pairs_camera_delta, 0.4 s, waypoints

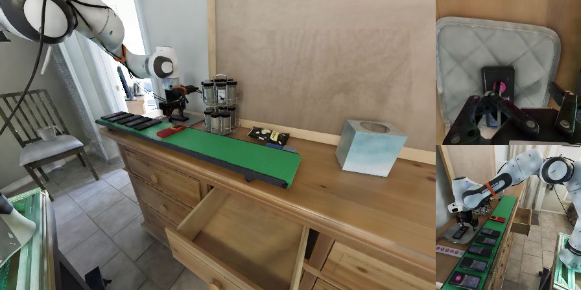R -228 -141 938, 3 88 48, -54 42 -73, 80. Camera 335, -4 -88 -47

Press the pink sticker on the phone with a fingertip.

position x=-2 y=-42 z=-1 rotation rx=-0.6 ry=+0.1 rz=+0.0 grip=-1
